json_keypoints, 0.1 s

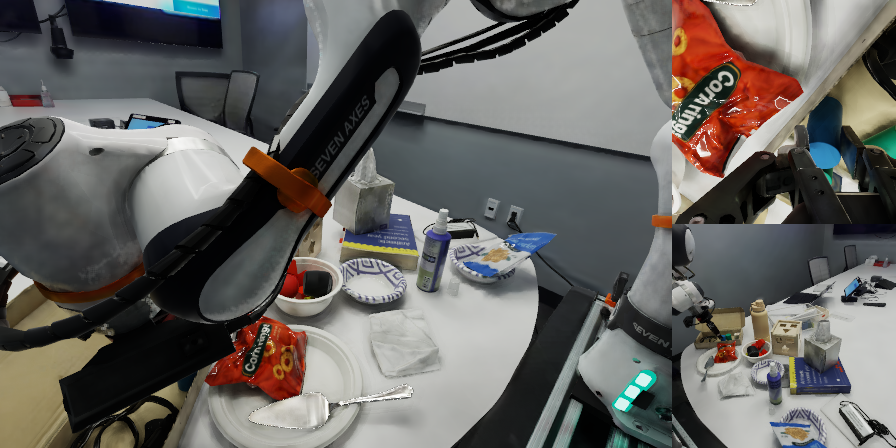R 445 462 65, 23 -29 -93, 26 94 -23, 29. Camera 75 565 446, 63 -65 -43, -70 -71 6
{"arm": {"points": [417.1, 497.1, 176.1, 438.2, 439.0, 70.2, 451.0, 485.3, 58.9]}}

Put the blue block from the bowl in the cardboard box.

{"arm": {"points": [416.8, 497.8, 176.1, 441.1, 454.4, 66.5, 446.3, 473.2, 62.0]}}
